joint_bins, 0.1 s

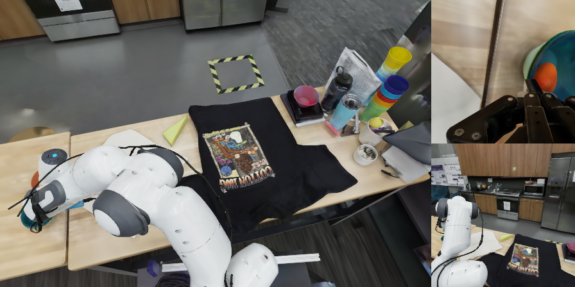R joints 32 43 27 -102 11 158 22, 366 630 72, -14 44 -89, -25 85 46, 1. Camera 3 42 1092, 48 -6 -88, -12 -99 0

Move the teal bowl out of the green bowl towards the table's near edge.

127 122 129 126 129 124 129 0
